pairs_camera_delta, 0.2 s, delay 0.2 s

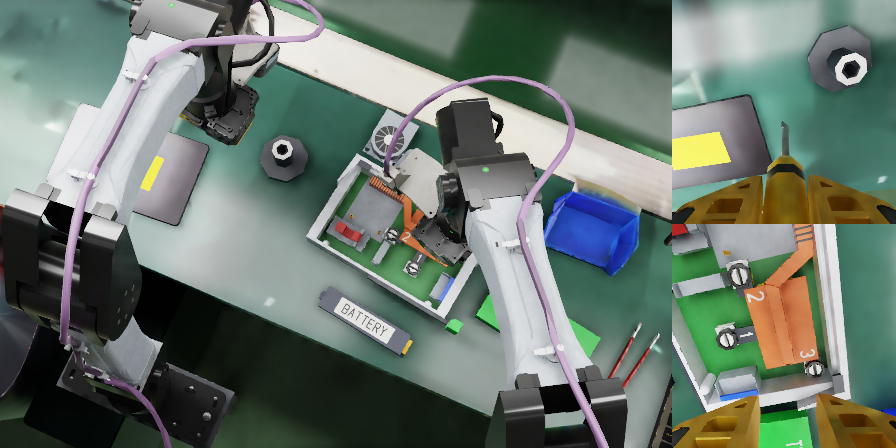R 136 9 991, -4 18 98, 67 -73 16, 24. L -137 -121 975, 1 24 97, 85 51 -13, 19. Camera 1064, 0 -24 -97

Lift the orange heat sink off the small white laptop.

R: position x=-21 y=-10 z=+32 rotation rx=-0.5 ry=-4.0 rz=-10.1 grip=-1 | L: grip=-14
